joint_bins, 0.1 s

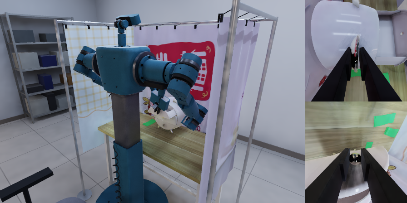R joints 139 -97 13 114 39 -102 102, 300 -3 211, 19 35 -92, 0 93 35, 19. L joints 34 94 -49 -87 -58 100 25, 464 74 266, 0 -53 -85, -100 -1 0, 12. Camera -692 -782 750, 72 60 -34, 64 -77 0

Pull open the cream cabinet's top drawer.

127 128 129 128 129 127 126 21 128 128 128 128 128 128 128 25
